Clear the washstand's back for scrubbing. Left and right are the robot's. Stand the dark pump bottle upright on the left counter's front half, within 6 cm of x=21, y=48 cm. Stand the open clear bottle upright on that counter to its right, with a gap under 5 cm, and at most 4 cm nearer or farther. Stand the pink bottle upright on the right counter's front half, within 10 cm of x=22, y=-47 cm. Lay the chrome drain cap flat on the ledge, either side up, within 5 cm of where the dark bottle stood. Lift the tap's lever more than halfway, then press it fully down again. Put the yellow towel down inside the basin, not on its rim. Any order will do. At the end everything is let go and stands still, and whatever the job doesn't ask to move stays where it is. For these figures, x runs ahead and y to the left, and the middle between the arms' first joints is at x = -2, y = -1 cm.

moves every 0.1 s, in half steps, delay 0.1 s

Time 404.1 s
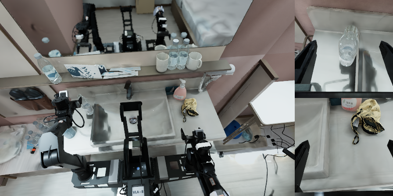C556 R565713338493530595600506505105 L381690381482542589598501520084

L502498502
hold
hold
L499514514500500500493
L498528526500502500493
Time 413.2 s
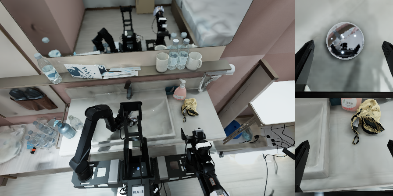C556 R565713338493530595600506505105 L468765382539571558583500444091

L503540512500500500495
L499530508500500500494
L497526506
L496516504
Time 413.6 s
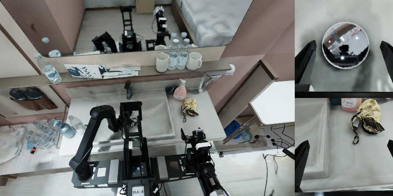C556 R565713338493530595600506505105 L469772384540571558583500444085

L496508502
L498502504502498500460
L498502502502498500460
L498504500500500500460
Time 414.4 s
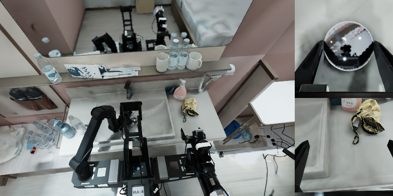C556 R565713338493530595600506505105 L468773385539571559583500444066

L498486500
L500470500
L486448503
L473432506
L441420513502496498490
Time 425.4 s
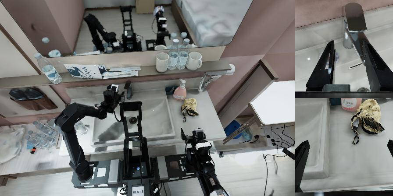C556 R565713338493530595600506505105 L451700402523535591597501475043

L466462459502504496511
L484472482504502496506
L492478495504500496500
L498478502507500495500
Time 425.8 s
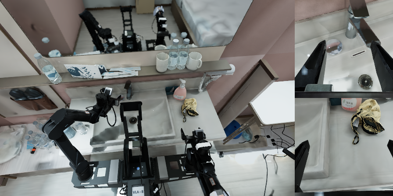C556 R565713338493530595600506505105 L445698394525537589596501472059

L498478504506500497500
L498478504506500497500
L500476504507498495500
L500482504504498496500
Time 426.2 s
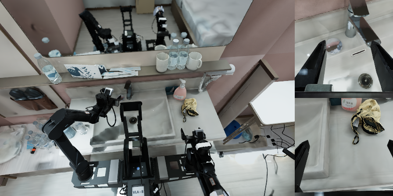C556 R565713338493530595600506505105 L445698394526537589596501472059

L500488502
L500490502
L500494500
hold
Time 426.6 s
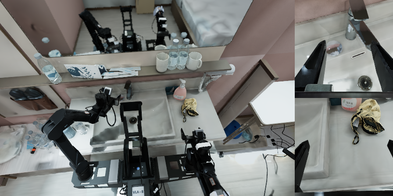C556 R565713338493530595600506505105 L445696394526535590596500473059

hold
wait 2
R499486508
R499472516496500500500
R499448536492502497500
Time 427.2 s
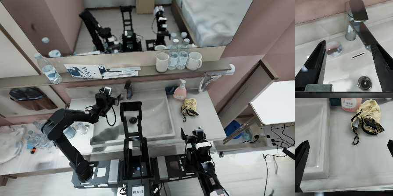C556 R564712339493530595600506505105 L445696394526535590596500473059

R497436554488502497500
R496432582484502497493
R494436604482502496493
R495452624480502494493
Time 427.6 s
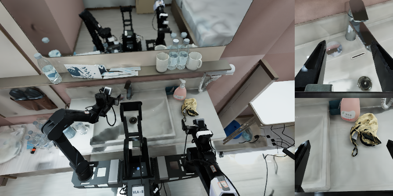C556 R564698350495533594600504504101 L445696394526535590596500473059

R496468634478502494500
R499492641478502496494
R503506645480502496500
R505530643480502496495
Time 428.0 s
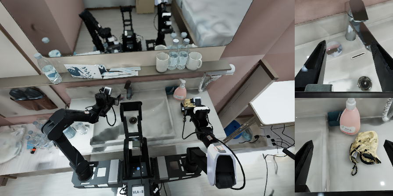C556 R563689373497541591600502503093 L445696394526535590596500473059

R505542643480502498500
R508560635480502498500
R510568631482502498500
R512572610484502499495
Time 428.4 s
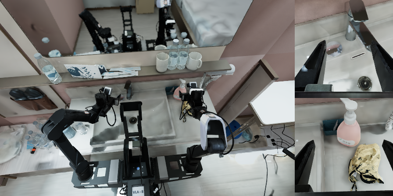C556 R564694399498548588600501501090 L445696394526535590596500473059

R511570593486502499495
R510558565490502499500
R508544549492500499500
R504528524
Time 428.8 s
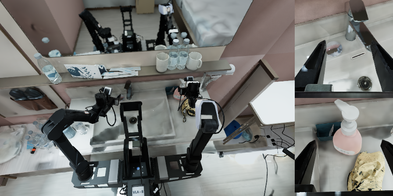C556 R566704414500554584600500500086 L445696394526535590596500473060

R503512512
R502504502
hold
hold
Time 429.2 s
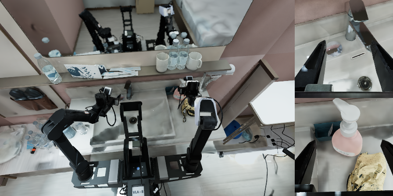C556 R566706416500555584600500500086 L445696394526535590596500473060

R501516514500500500495
R504532526500502500495
R506562543496502500487
R507584553494502499490
R507578553494502499486
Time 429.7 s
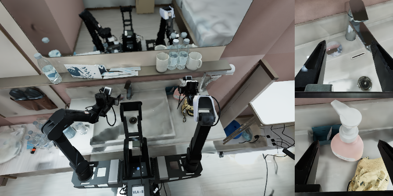C556 R566711422500554584600500500075 L445696394526535590596500473060

R506568547494502499491
R504542541496502500488
R502528538498502500492
R502516524498500500460
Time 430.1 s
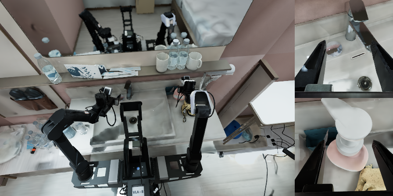C556 R567720430500555583600500500059 L445696394526535590596500473060

R501512510498500500460
R502508502498500500460
R502504500500500500465
R502504500500502500465
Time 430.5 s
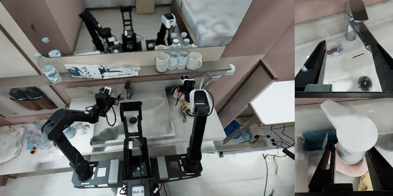C556 R567721433500556583600500500036 L445696394526535590596500473060

R502506498498502500465
R502504498
R502504500
R502504500
R502504498
R500504498
hold
R497486494
R491470487
R482440472
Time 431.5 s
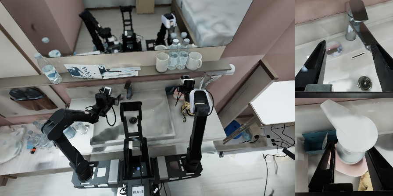C556 R567721432501556583600500499036 L445696394526535590596500473060

R476414460
R473394447510496503490
R475378441518496502490
R487358441522498502490
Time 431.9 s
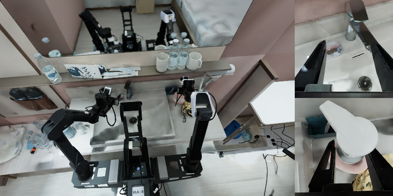C556 R565717422502564577600499498036 L445696394526535590596500473060

R493346441520498502490
R514362437520500502490
R530378435522502502490
R560414415522506500490
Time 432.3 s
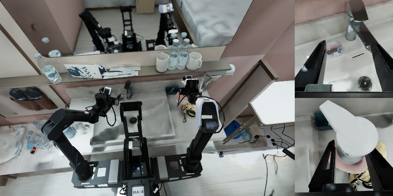C556 R566702410502564577600500498036 L445696394526535590596500473060

R578444397518508500490
R587458386516512497490
R589456386516512496490
R584454393517510494490
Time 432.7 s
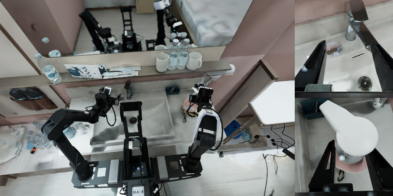C556 R580700390504563578600503493036 L445696394526535590596500473060

R581458401517512492490
R574476413513512491490
R570492418509512491490
R552522439507508493490
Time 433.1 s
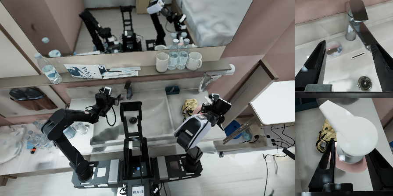C556 R595699371508559580599503488036 L445696394526535590596500473060

R538548457507506495490
R516570479
R503580492
R496568500502496496490
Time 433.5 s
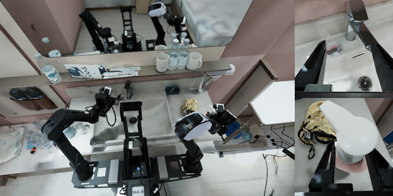C556 R602710363514558580598501482036 L445696394526535590596500473060

R492554503502494498490
R495534506504494498490
R497524510506494497490
R497508510504496496490
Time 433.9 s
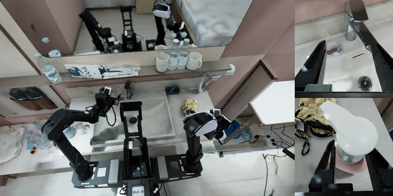C556 R602721362514557581598501482036 L445696394526535590596500473060

R496504504
hold
hold
R498502500500498500540
R498502500500498500540
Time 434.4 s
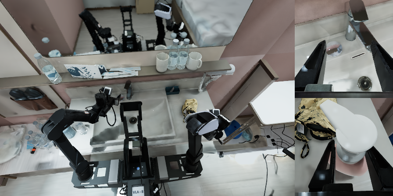C556 R602722363514556582599500484038 L445696394526535590596500473060

R498500500500500500535
R496496502500498500515
R496476500502498498530
R498456500502498498528
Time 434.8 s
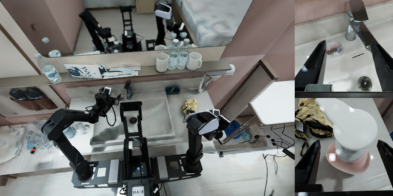C556 R601723363513557581599502483081 L445696394526535590596500473060

R504428500505498494519
R504410502505498494505
R503402510503500492500
R499404516499500492500
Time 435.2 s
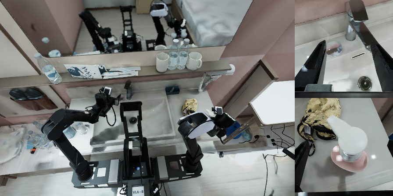C556 R601712362511558581599504484105 L445696394526535590596500473060

R488428541493500493500
R482452561488502497500
R463482593482496502500
R458500611478496504500
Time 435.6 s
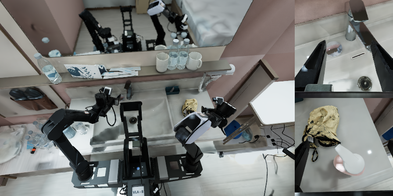C556 R600702370516564575598500479105 L445696394526535590596500473060

R450532626471494507500
R450558628465496511500
R455592618463496513488
R464612607461498512488
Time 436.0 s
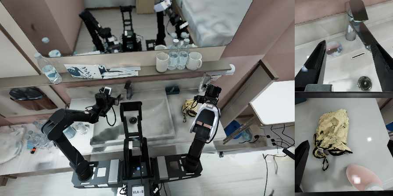C556 R592706391515577562598499478103 L445696394526535590596500473060

R472618584463500511486
R477608574469500509493
R483582551477500506494
R489560537484500504500
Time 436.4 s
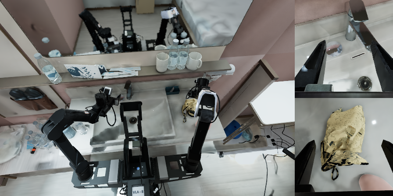C556 R587724406510589545598500478087 L445696394526535590596500473060

R496532518490502503500
R499512510
R500502504
R500498504
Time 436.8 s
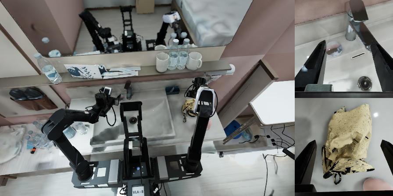C556 R586730409509592539597500477086 L445696394526535590596500473060

R500498504
hold
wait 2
R500512496496504502493
R501526490492508501493
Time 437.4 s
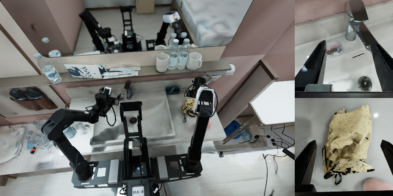C556 R586730410509592539597500477084 L445696394526535590596500473060

R499552486484514504490
R497570484475520508493
R499578486475516508500
R500572496482512504500
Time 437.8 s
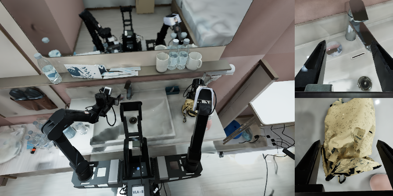C556 R586738408510595529594501466074 L445696394526535590596500473060

R500564498490506503500
R498560498
R500550496
R499546490
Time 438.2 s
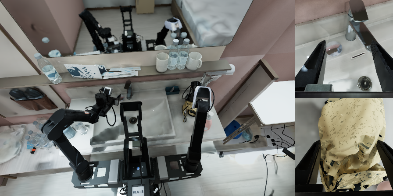C556 R587748408510597524593500463073 L445696394526535590596500473060

R499538488494500501460
R497536484492500501460
R496536480490500503460
R492538473486500505460
